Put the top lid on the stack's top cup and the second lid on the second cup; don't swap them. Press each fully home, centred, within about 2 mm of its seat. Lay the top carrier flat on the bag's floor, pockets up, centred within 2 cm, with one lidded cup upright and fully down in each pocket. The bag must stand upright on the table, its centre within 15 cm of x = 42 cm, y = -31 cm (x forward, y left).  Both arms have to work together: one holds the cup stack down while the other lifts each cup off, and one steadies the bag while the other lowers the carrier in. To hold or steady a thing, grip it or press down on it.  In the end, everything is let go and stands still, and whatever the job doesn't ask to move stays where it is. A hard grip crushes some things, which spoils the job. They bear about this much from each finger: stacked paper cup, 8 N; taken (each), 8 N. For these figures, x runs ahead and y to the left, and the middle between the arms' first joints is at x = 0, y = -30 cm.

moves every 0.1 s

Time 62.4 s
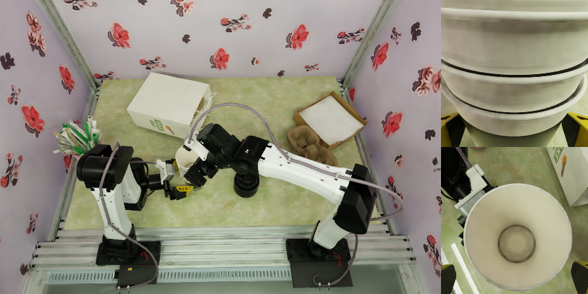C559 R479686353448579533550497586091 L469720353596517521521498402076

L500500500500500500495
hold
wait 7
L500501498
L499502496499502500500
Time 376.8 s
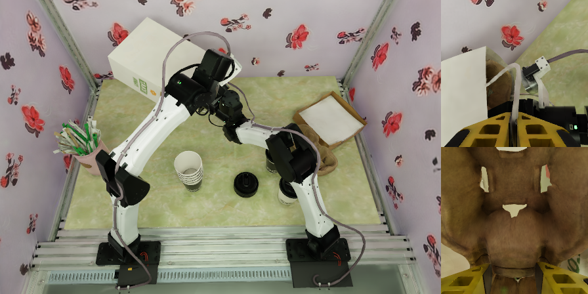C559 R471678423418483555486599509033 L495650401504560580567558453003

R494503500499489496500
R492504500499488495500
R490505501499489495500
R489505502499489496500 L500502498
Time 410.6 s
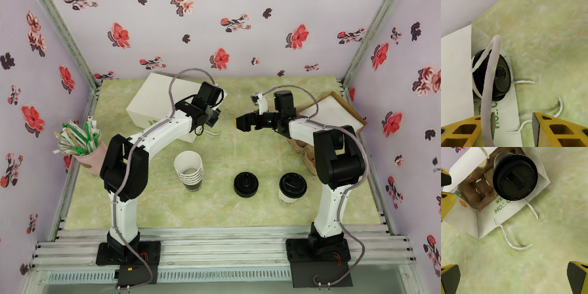C559 R518710410421550536559548564085 L489698409506576564582534453031

R530500451489501482500 L504472507508500495500
R530500449489501481500 L506456512512499492500
R528502450489501482500 L507456512512499492500
R529500449489500481500 L507454508512499492500
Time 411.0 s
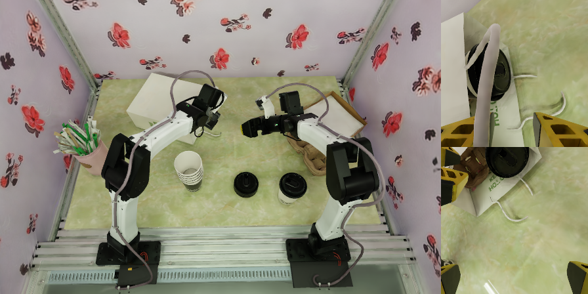C559 R525707400431564533568542560085 L488699409505577564581534452032

R531500447488500481500 L505453504512499493500
R529501450488500482500 L502460501510499494500
R529499449488500482500 L502467496507499496500
R530497448488501481500 L502473491504499498500
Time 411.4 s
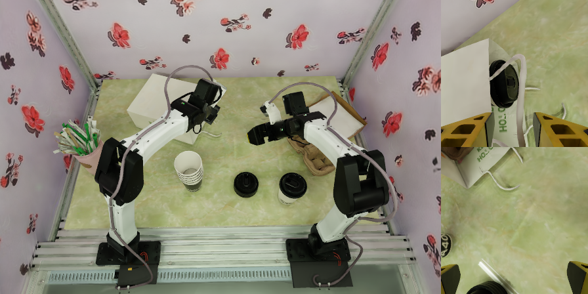C559 R531706391441576528574537556085 L488690409509572569583533455032

R527495453490500483500 L501478490
R527491452490500482500 L500474489500498500500
R528489451490500481500 L498470489499496501500
R524489455491500483500 L497470491499495501500
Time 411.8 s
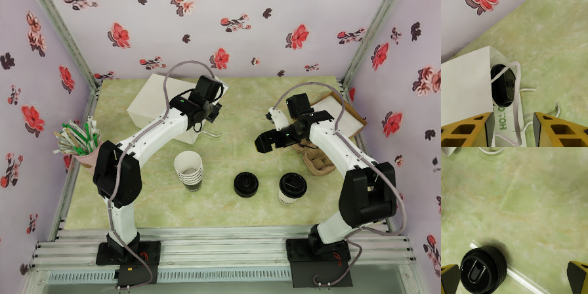C559 R539706381456587522582529550085 L490684407510572569582533453032

R524487452491500483500 L496470490498494502500
R525487449490500482500 L494472490496493503500
R523489453490499484500 L493477492496493504500
R524489451489500483500 L493485493495493505500
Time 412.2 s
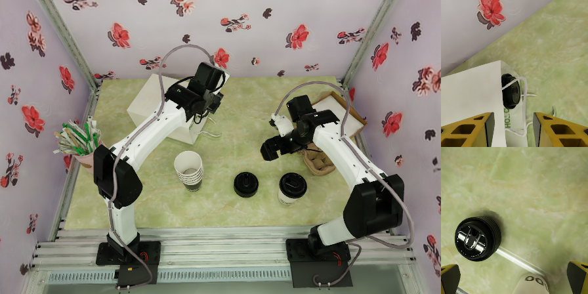C559 R545703370471595516586518547085 L491668405511570571584532456032

R527489448488500482500 L493500493492494507500
R524490452489500483500 L494510495491494507500
R525491451489501484500 L494517497492495507500
R524493454490501485500 L494521498493495506500
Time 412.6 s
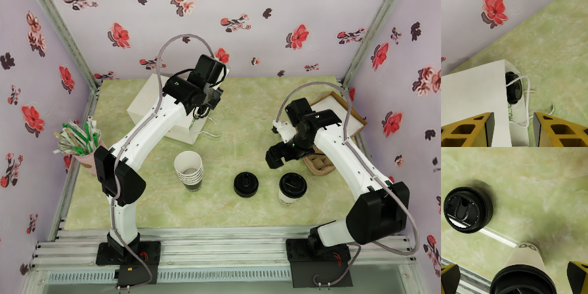C559 R550701361485599508588510546085 L491664403509572568584532456032

R523494456491501486500 L495521500495495506500
R521494460491501487500 L497518502496495505500
R517495466493500490500 L498516503497496504500
R515498469493500491500 L499515503497496504500
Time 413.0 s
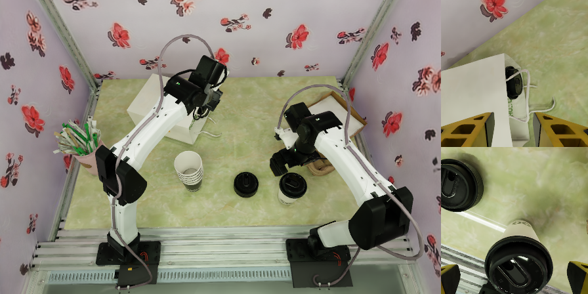C559 R554701355495600503589503545085 L490666403506574567584532456032

R514498471494500493500 L498514502498497503500
R514499471494500493500 L498508501499497502500
R514500471494500493500 L498502501
R514502470493500493500
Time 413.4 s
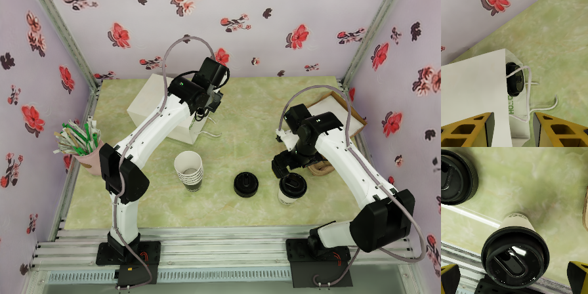C559 R555700353498600503590500544085 L490668403503575566584534458032

R513503470492499493500
R514504469492499493500
R512504471493499494500
R511504473493500495500
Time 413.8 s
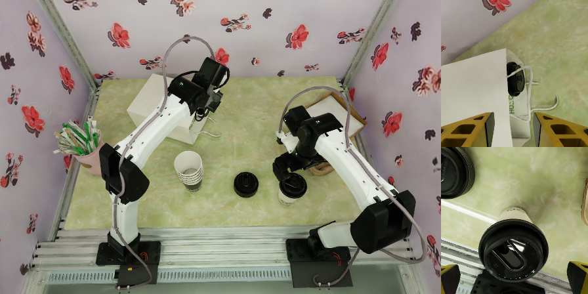C559 R556700351501600501589499545085 L490668404503575566584534458032

R510503475494500495500
R510503476494500496500
R510503476494499496500
R510503476494499496500
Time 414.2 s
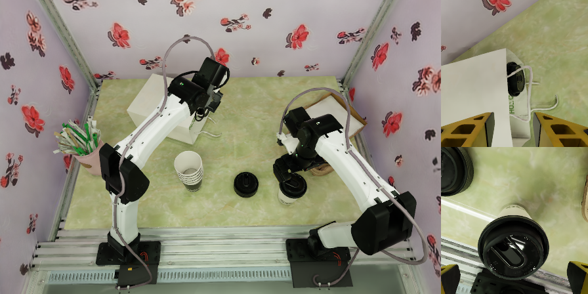C559 R557701349502600500590498544085 L490668404503575566584534458032

R509502479494499496500
R506501486496499497500
R503501492497500498500
R501501497
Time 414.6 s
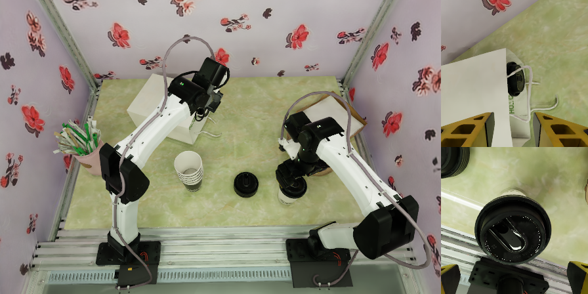C559 R559701345505600496589497545085 L490668404503575566584534458032

hold
hold
hold
R497506508503500502500
R494513515507500503500
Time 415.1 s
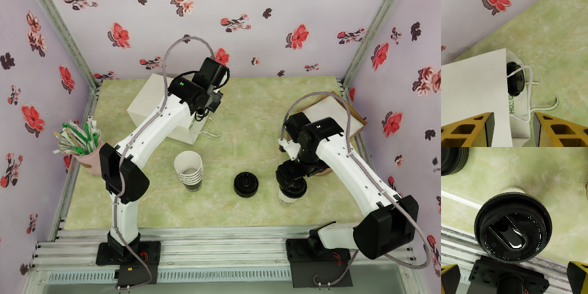C559 R559701345505600495589497545085 L490668404503575566584534458032

R496519512506500503500
R496518510506500503500
R497513509505500502500
R497511510505500502500
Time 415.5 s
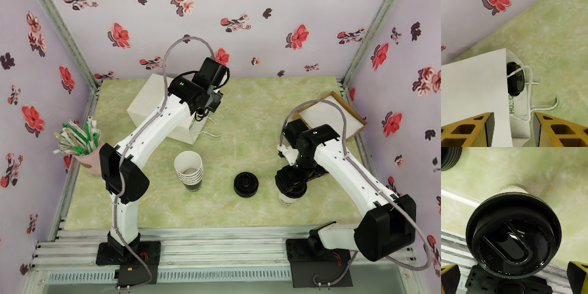C559 R559708343506600494589497545085 L490668404503575566584534458032

R497510510505500502500
R497508510504500502500
R497506509504500502500
R497506509504500502500
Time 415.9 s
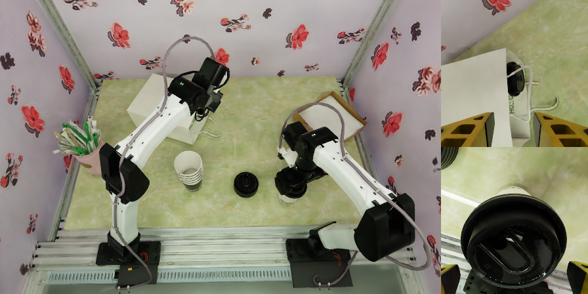C559 R559711343506600494589497545085 L490668404503575566584534458032

R497506508504500502500
R498506507503500502500
R498505507503500502500
R498504507503500502500
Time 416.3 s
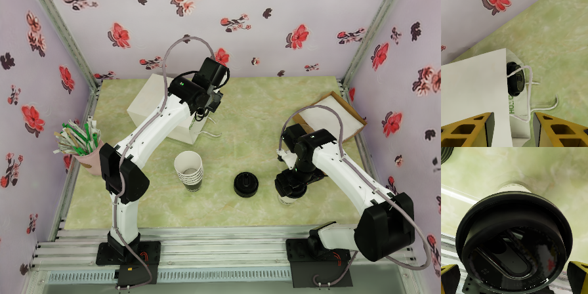C559 R560713342507599492589498545085 L490668404503575566584534458032

R498502508504500502500
R497501509504500502500
R497500510504500502500
R497500510504500502500
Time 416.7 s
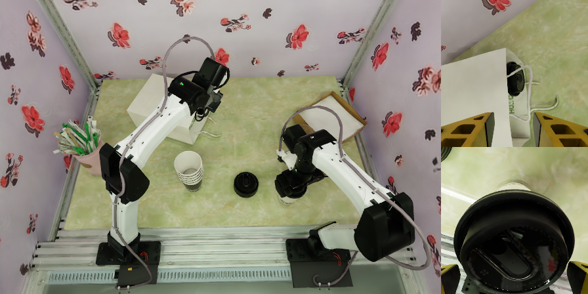C559 R560713342507599492589498545085 L490668404503575566584534458032

R497500510504500502500
R497500508504500502500
R498500506503500501500
R499500504
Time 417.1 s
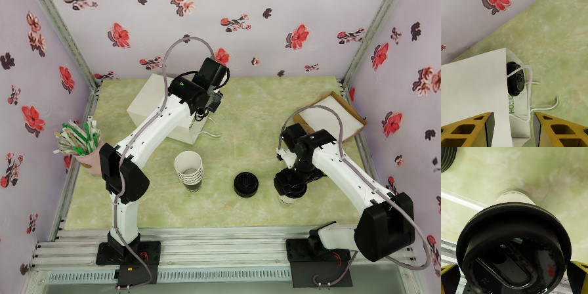C559 R559713344505600495589497545085 L490668404503575566584534458032

hold
hold
hold
hold
R500500499500500500495
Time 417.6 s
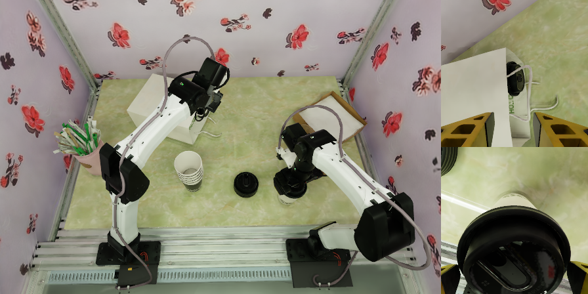C559 R559713345505600496589497545084 L490668404503575566584534458032

R500500499500500500495
R500500499499500500493
hold
hold
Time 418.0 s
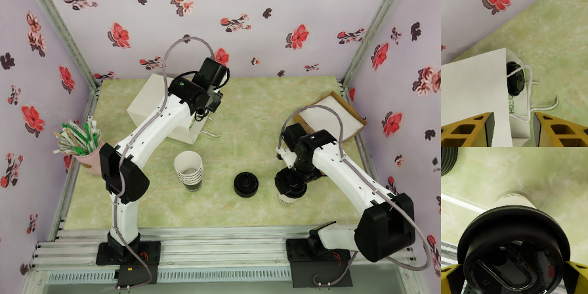C559 R559713344505600496589497545077 L490668404503575566584534458032

hold
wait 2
R500500499499500500495
R500500499499500500495
R500500499499499500495
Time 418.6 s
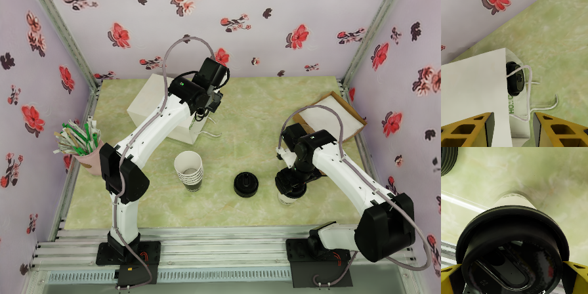C559 R559713344505600496589497545074 L490668404503575566584534458032

hold
hold
R500500499499500500506
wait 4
R502494494497499499500
R503488489495498499500
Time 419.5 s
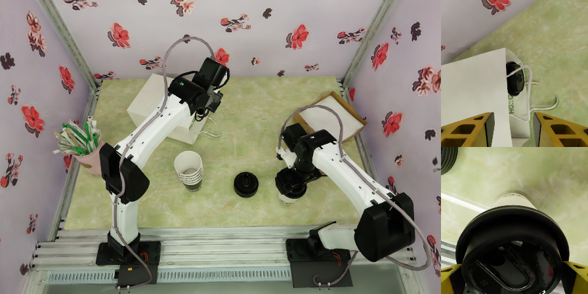C559 R559713344506600495589497546074 L490668404503575566584534458032

R499480499500495501500
R493473512506493505500
R487471526513490508500
R484473532517488511500
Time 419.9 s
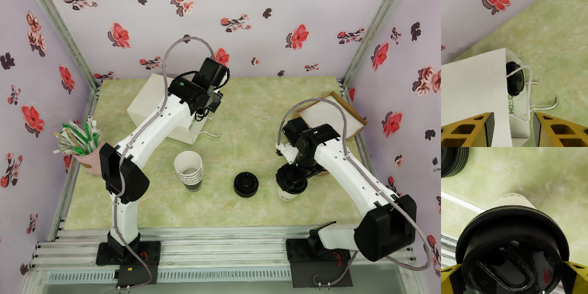C559 R558706347504600499586497552074 L490668404503575566584534458032

R483478532519487513500
R482481535521486514500
R480480537524486516500
R478480538525486516500
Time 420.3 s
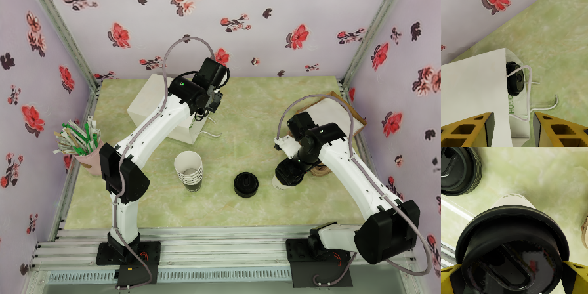C559 R554703353494599511579498561074 L490668404503575566584534458032

R478481538525486516500
R477483535525485516500
R478485534524485516500
R477483533525485516500
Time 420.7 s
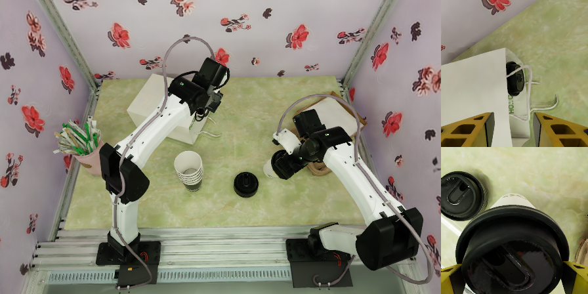C559 R550700359480595525571497570074 L490668404503575566584534458032

R476481534526485516500
R475479534527484516500
R475478534527484516500
R475476534527484516500
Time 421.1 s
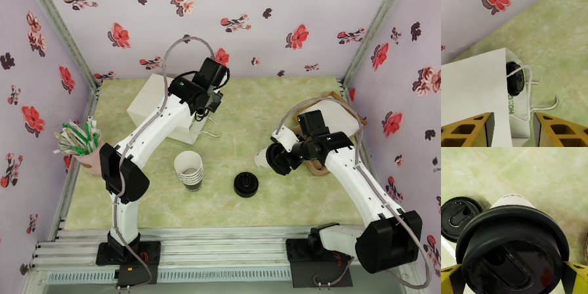C559 R546699364468589534564494577073 L490668404503575566584534458032

R474475532528484516500
R474474531528483517500
R474475530528483516500
R474473530529483516500
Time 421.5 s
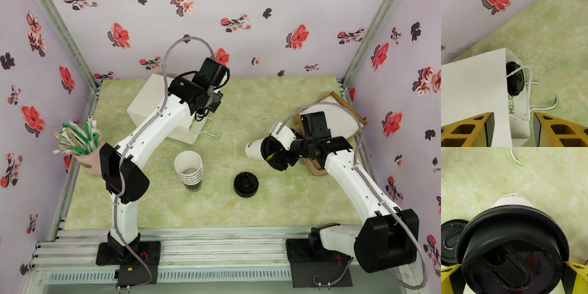C559 R541697369454578542555488583073 L490668404503575566584534458032

R473475530529482516500
R474477529528482515500
R475480528527482514500
R475479526528482514500
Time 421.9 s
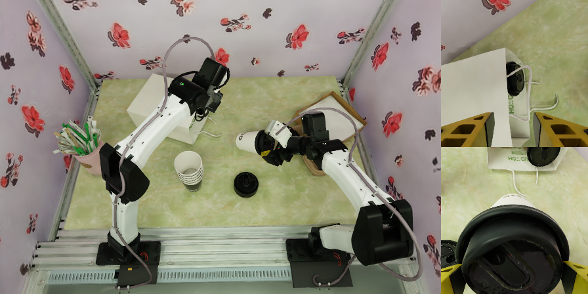C559 R535696375438563546543478587073 L490668404503575566584534458032

R475481525528482513500
R475482524528483513500
R476485523527484511500
R477487521526485511500
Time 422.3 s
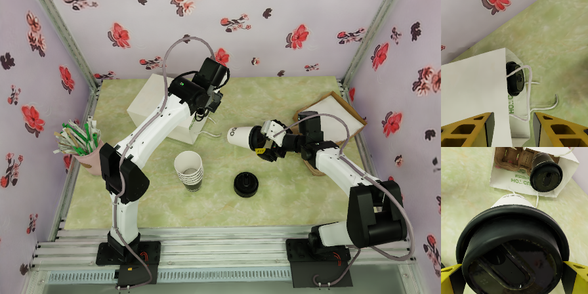C559 R530698380428551546534469589073 L490668404503575566584534458032

R477488519525485509500
R477488518525486509500
R476488518525487508500
R474489517525487508500
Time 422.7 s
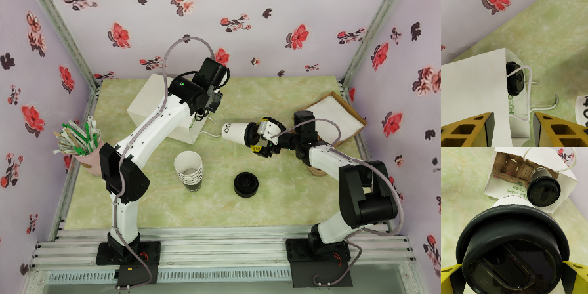C559 R526702386422542546528459587073 L490668404503575566584534458032

R469492516523488507500
R466495517522489506500
R466495515518491505500
R469490515516493505500
